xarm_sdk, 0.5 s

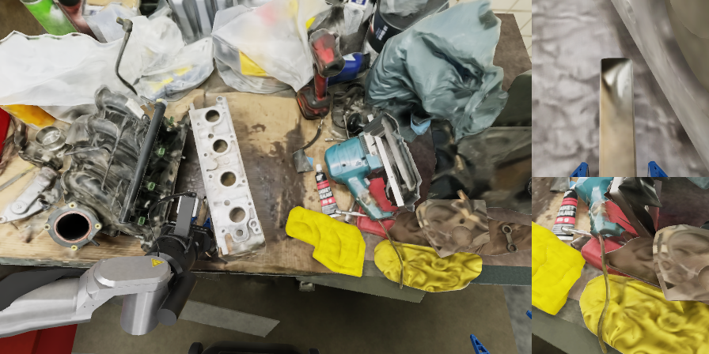R 241 -414 244, 77 30 -57, 37 -93 1, 101. L 441 146 16, 64 -8 -76, -13 -99 0, 30. Camera 291 -34 756, 35 2 -94, 5 -100 0
right.set_servo_cartesian([241.2, -414.1, 243.5, 179.4, -55.5, 22.4])
right.set_gripper_position(850)
left.set_servo_cartesian([440.7, 145.6, 16.3, -179.7, -40.6, -7.9])
left.set_gripper_position(254)

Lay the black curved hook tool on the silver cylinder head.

left.set_servo_cartesian([428.4, 147.6, 54.9, -179.7, -40.5, -7.9])
